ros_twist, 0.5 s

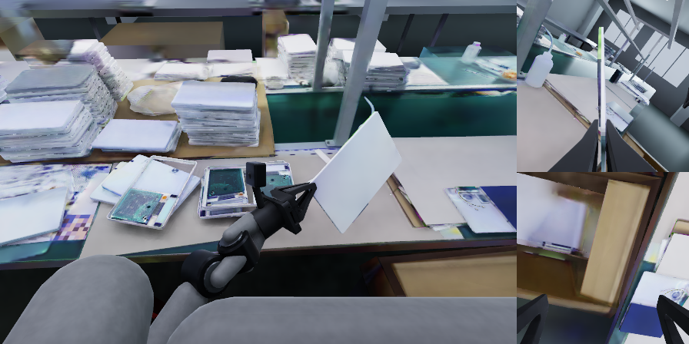R 277 -418 253, -1 0 -100, 97 26 -1, 89. L 397 -46 205, 59 -80 13, -71 -43 56, 6. Base. Camera 63 60 591, 70 0 -71, 0 -100 0

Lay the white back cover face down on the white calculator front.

right_twist: {linear: {x: 0.000, y: 0.000, z: 0.000}, angular: {x: 0.00, y: 0.00, z: 0.00}}
right_gripper: {position: 0.089}
left_twist: {linear: {x: -0.004, y: 0.055, z: -0.026}, angular: {x: -0.37, y: 0.62, z: -0.01}}
left_gripper: {position: 0.000}
cmd_vel: {linear: {x: 0.000, y: 0.000}, angular: {z: 0.000}}
